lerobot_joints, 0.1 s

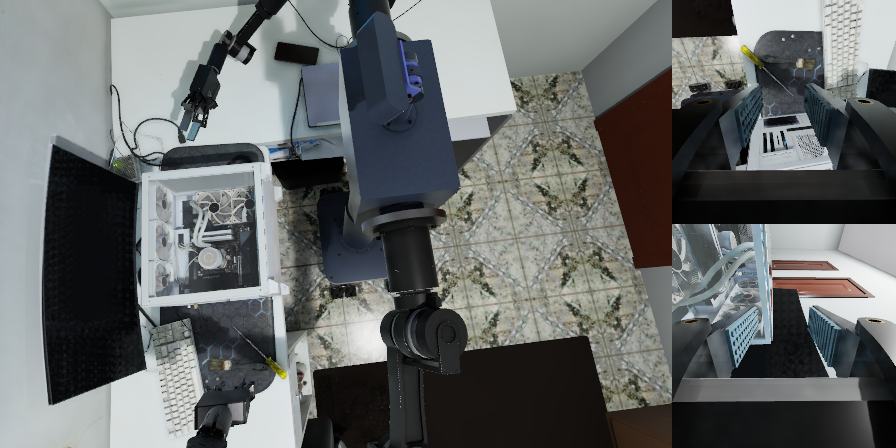R joints -42 35 -64 -162 68 132, 533 -223 279, 36 93 6, -2 -5 100, 48. L joints -19 7 -98 85 -98 77, 421 489 350, 16 -5 -99, 99 -5 16, 39. Camera 152 318 1271, -2 -21 -98, -99 12 0
{"right_j1.pos": -42.0, "right_j2.pos": 35.0, "right_j3.pos": -64.2, "right_j4.pos": -162.4, "right_j5.pos": 68.2, "right_j6.pos": 132.2, "right_grip.pos": 56, "left_j1.pos": -18.9, "left_j2.pos": 7.1, "left_j3.pos": -98.0, "left_j4.pos": 84.7, "left_j5.pos": -98.4, "left_j6.pos": 77.2, "left_grip.pos": 46}

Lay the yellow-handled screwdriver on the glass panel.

{"right_j1.pos": -42.0, "right_j2.pos": 35.0, "right_j3.pos": -64.2, "right_j4.pos": -162.4, "right_j5.pos": 68.2, "right_j6.pos": 132.2, "right_grip.pos": 59, "left_j1.pos": -6.6, "left_j2.pos": 8.9, "left_j3.pos": -95.5, "left_j4.pos": 87.6, "left_j5.pos": -89.9, "left_j6.pos": 65.0, "left_grip.pos": 50}
